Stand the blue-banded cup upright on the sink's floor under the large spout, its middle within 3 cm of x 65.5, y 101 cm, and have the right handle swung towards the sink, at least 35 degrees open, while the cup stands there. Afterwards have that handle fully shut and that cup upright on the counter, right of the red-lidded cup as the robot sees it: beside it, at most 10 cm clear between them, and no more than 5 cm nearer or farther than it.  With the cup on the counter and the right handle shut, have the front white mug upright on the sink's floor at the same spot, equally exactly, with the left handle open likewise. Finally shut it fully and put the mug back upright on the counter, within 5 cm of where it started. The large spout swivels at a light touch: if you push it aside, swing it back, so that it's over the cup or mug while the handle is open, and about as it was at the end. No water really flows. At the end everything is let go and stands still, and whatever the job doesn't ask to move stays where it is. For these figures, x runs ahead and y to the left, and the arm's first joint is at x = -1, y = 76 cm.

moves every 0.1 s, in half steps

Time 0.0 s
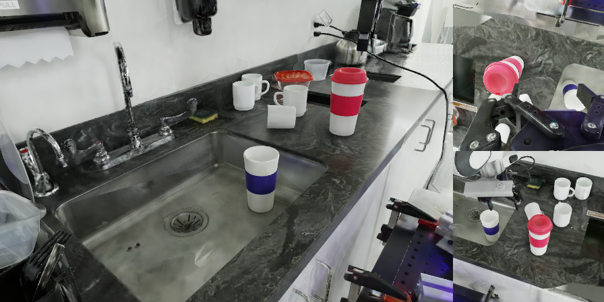C527 R576532426505599514452514413084e642452320

R488510498501490502465
R476520494502480506465
R457536489502466510469
R441550487503458514478
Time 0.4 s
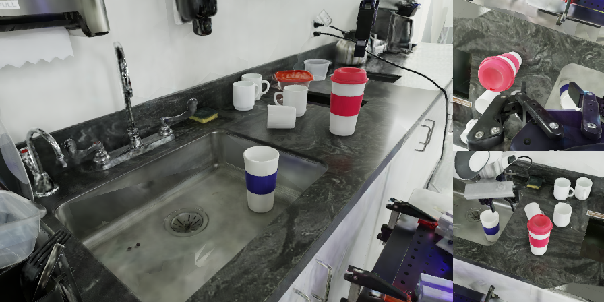C527 R574534425503599514457514411064e643452321

R431558482502454516487
R424564481501454519495
R438552484500462517500
R436552484498466518500
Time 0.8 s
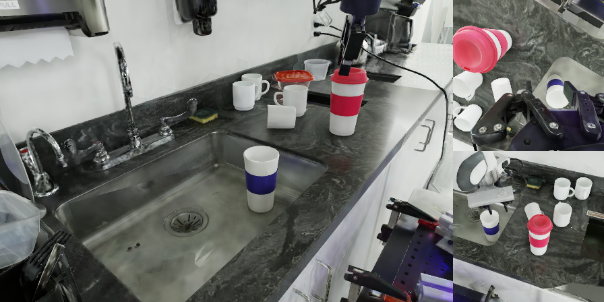C527 R564543423494599515476513404050e645452324

R432552486499468520500
R428556485499470520500
R424560482499474520500
R422564483499478520500
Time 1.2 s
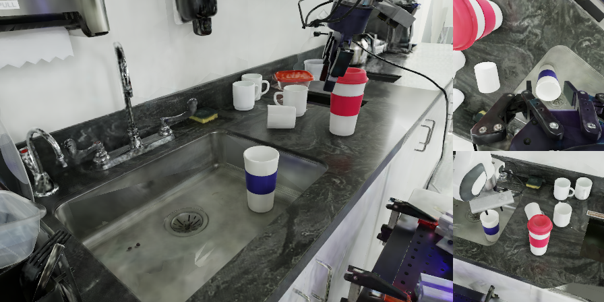C527 R553552420482597513489511401050e644450331

R421564484499482520500
R421566486501490519500
R421566486500498517500
R424566487500504517500
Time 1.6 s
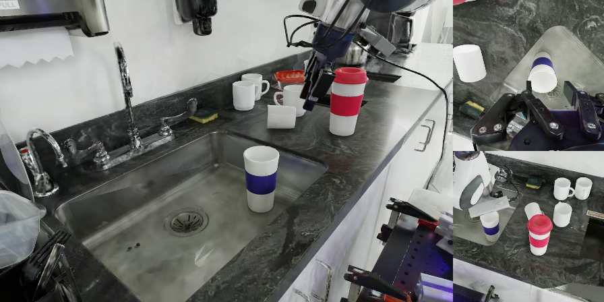C527 R542561416473595512492511401050e637448339

R424566487502514516500
R423566489502522516500
R427566490502526516500
R425566489502532516500
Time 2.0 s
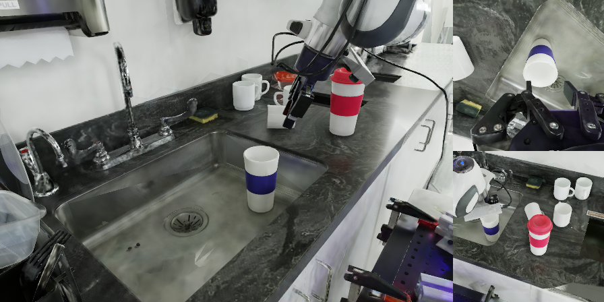C527 R531570414466593516482510402050e626446346

R427564488501536514500
R438554490503532512500
R444550494502530510500
R452542497502530510500
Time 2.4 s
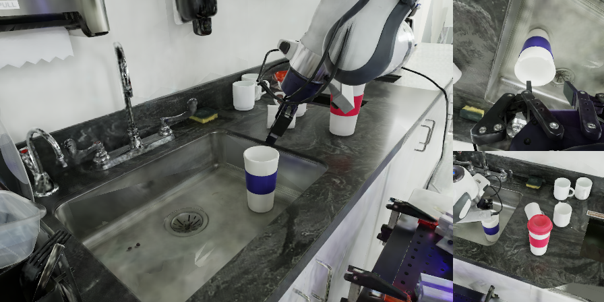C527 R523579411463590522467510406050e611445350

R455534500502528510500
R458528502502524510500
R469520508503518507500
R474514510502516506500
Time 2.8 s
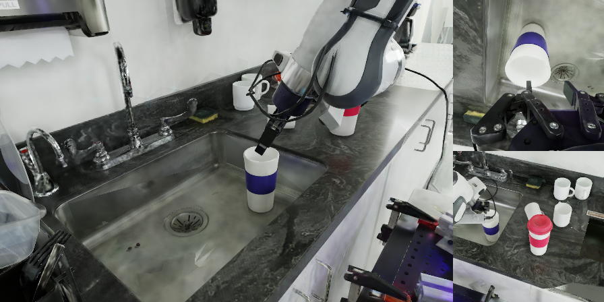C527 R518583410462589526458508409050e602446351

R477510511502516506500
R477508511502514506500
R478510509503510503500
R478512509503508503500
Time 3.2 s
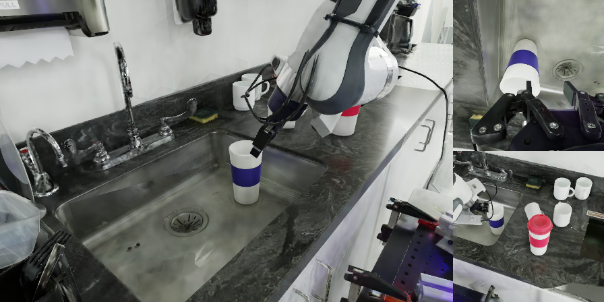C527 R516585410463588528450506414050e597448352

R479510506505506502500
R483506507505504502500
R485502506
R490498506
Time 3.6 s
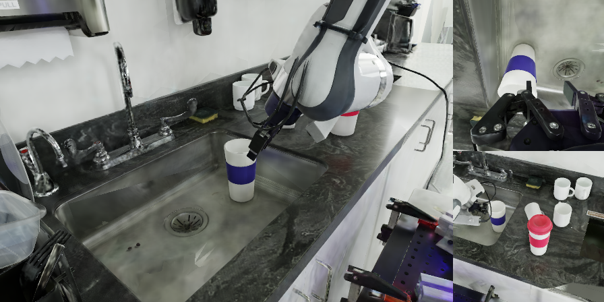C527 R514586410463588530447506415050e593449352

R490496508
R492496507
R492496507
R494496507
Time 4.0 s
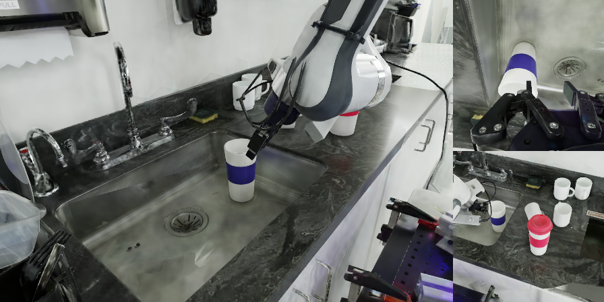C527 R514586410462588531447507415050e593449352

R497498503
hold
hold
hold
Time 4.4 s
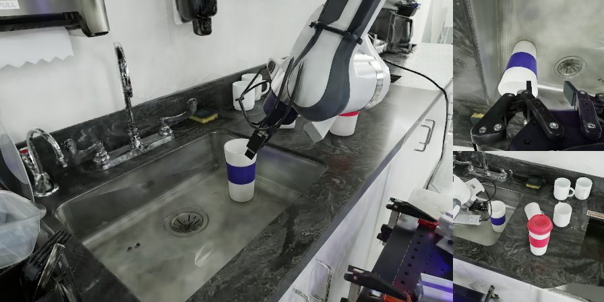C527 R513586411462587531448508415050e592449352

hold
R482502515
R467502530
R450506548
R442510559
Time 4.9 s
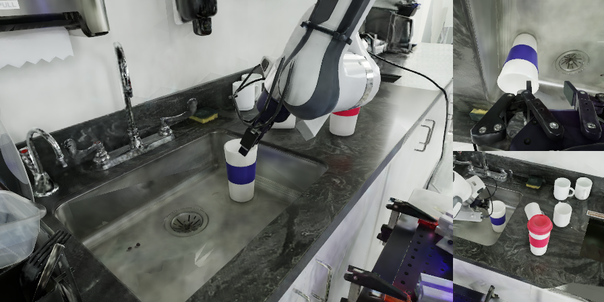C527 R508585414461586532448508415050e589450353

R439516565
R439520563
R452532547495502498500
R465544531495502498500
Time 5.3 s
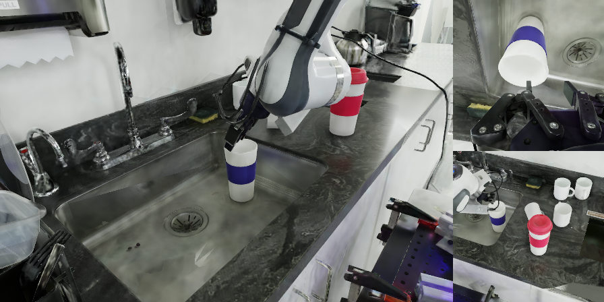C527 R501587423461586533449509415050e583453358

R479556517493502498500
R487560511493502498500
R493562509
R495558509
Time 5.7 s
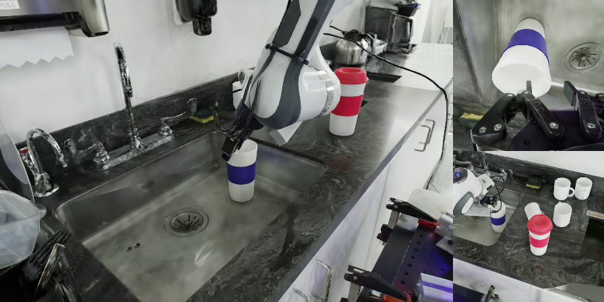C527 R499595424463587531449509414050e577458363

R495550504
R494532502
R494516500497504503500
R494504500497504503460
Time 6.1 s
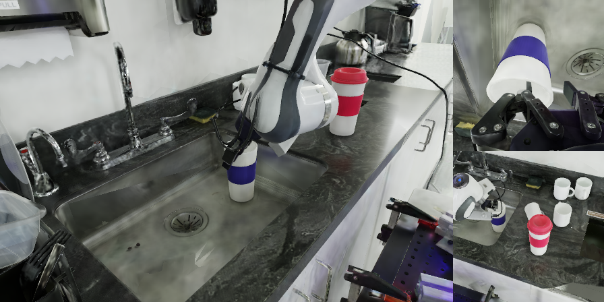C527 R499601424463588531449509414049e574461367

R494498500497504503460
R496496501497504503460
R498498501497504503462
R500498500499504503471
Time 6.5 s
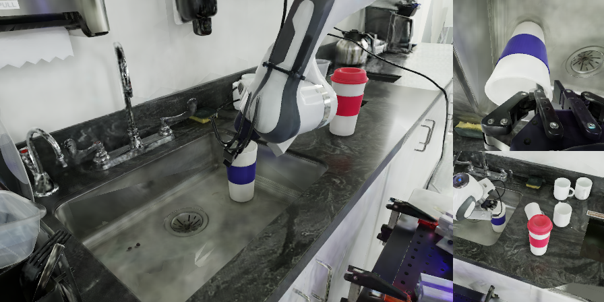C527 R498600425463587531448508415016e574461367

R503498501499502503480
R501500497498500501488
R501500497500500500490
R503500497500500500490
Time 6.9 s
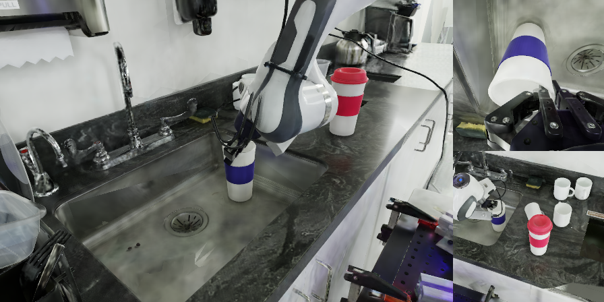C527 R498600425462587531448507415010e574461368

R503500497500500500490
R503500497
R503500497
R503500497
R503500497
R500488496
R498474494
R495462493
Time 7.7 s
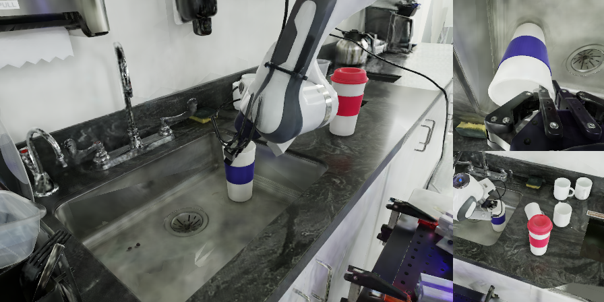C527 R498600425462587531448507415010e574461368

R493448492
R494450496
R495454498
R500464500
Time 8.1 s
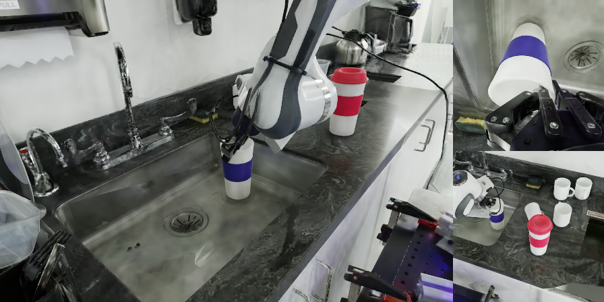C527 R497597424462587531448508415010e575460365

R503472501
R503476503
R503476503
R501476502
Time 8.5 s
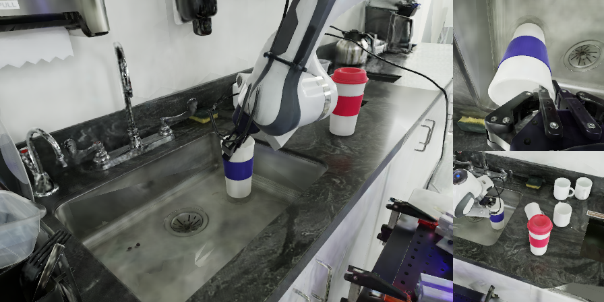C527 R497596424462587531447507416010e576459364

R500480500
R500488500
hold
R503504501
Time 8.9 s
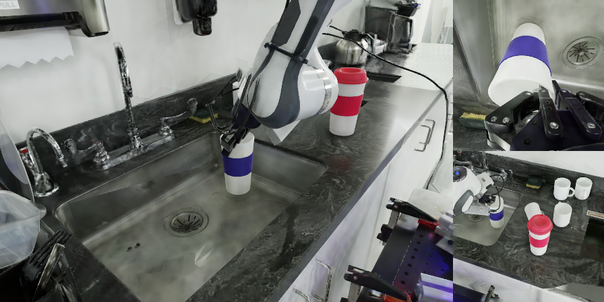C527 R497593423462587531447507415010e578457362

R501506502
R499506503
R497504503
R497504503
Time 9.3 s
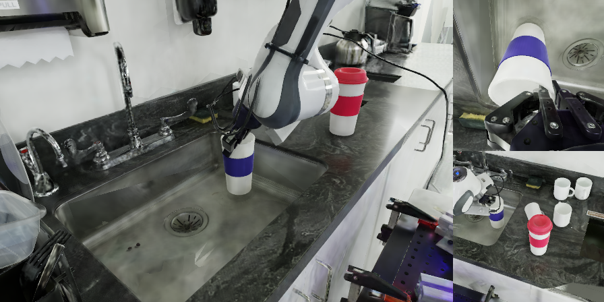C527 R497593423462587531448507415010e578457362

R497504503
R497504503
R497504503
R497504503
R497504503
R497502503
R495500504
R495498504
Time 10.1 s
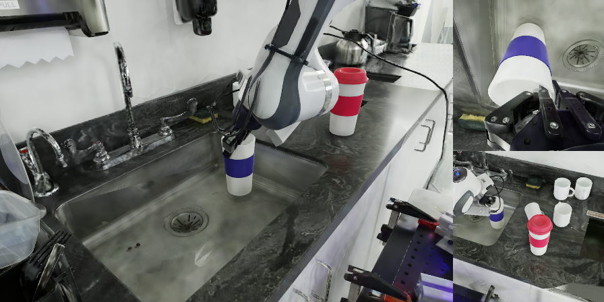C527 R498594423462588530448507415010e577457363

R495498504
R497500503
hold
hold
hold
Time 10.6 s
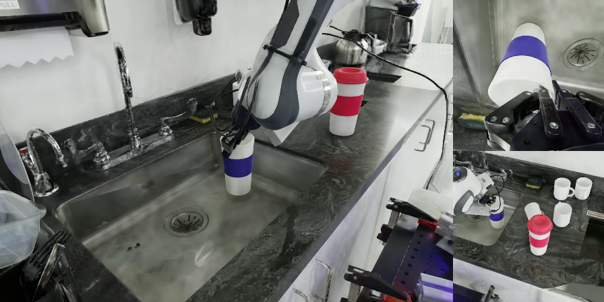C527 R497594424462587531448507415010e577458363

hold
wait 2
R479494480500496500490
R458488459500490500490
R455488456500490500490
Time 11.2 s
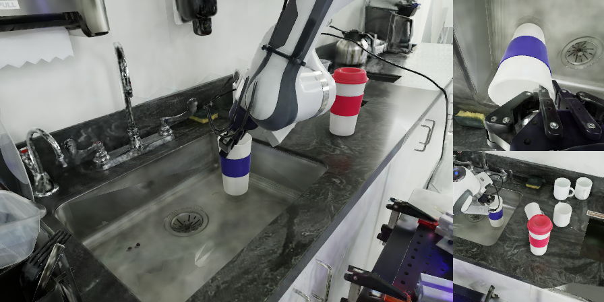C527 R495593423461587531449508415010e577458362

R442488445499488498490
R435490444499486496490
R427492440499484496490
R440494452497488497490
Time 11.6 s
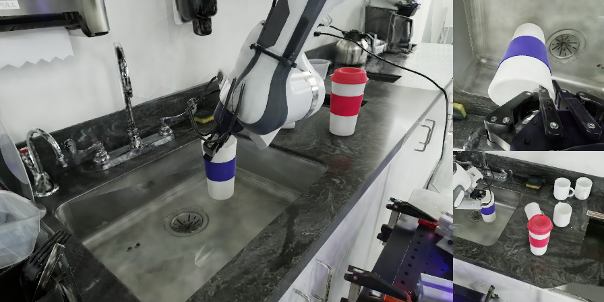C527 R486591415459586529455508411010e574458357

R436500458497488497490
R433504462497490497490
R423506462499488496490
R433506466499490496490
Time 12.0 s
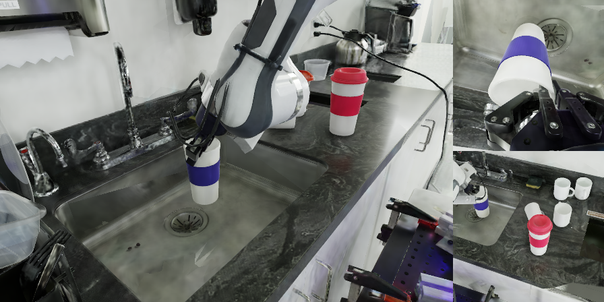C527 R476590408457586526460508409010e571459354

R427510466499492496490
R421514469496492495490
R412516468496492495490
R426514475497494497490
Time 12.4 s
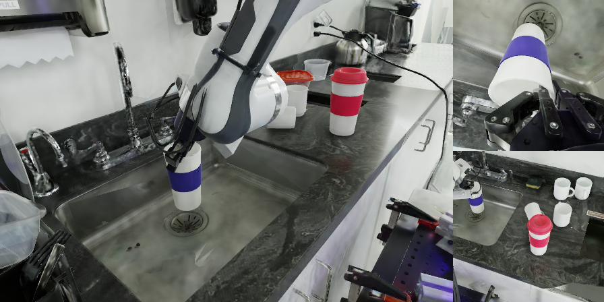C527 R465591403456586524466508406010e566463352

R422516477497496497490
R423518479499496496490
R424518476499496496490
R434516479
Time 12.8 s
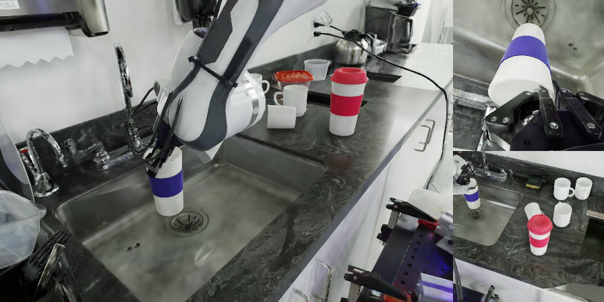C527 R453592399454586522470508405010e560468350

R446522483497498497490
R461528488
R468528491498500494490
R477526492
